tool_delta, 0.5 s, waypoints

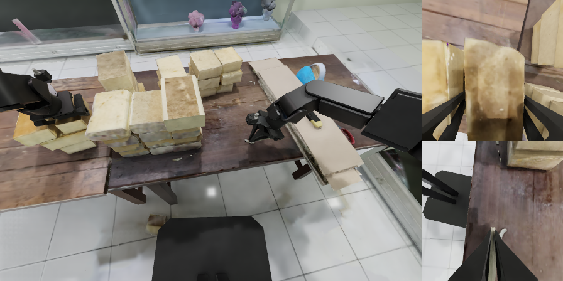R 157 481 291, -49 86 -13, -25 1 97, 7. L -442 420 333, -14 93 34, 93 1 37, 84. Base. Camera 545, 2 86 51, 100 -2 0

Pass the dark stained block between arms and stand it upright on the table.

R445491462489499518496 L503502499499501499493 B500500500
